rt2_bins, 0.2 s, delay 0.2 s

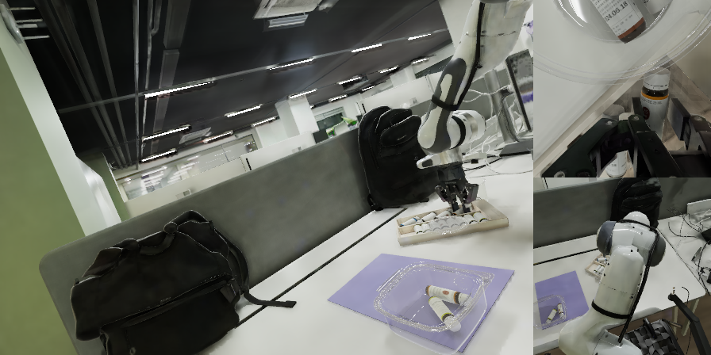R 560 -291 20, 1 8 -100, -98 19 0, 31. Camera 63 607 411, 88 -46 -6, -45 -81 -37

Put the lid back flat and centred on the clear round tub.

0 126 136 147 119 130 122 164
